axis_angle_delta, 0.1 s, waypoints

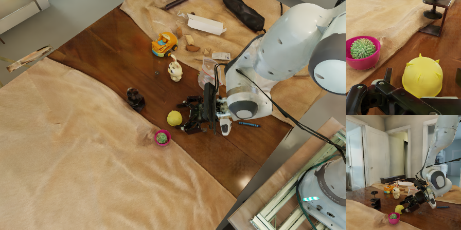R 522 198 24, 64 65 -40, 71 -70 0, 88. Camera 186 478 896, 36 -28 -89, -65 -76 -2

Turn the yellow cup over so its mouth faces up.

position: 0.4 0.5 -0.6; rotation: -0.69 0.17 0.70 1.1
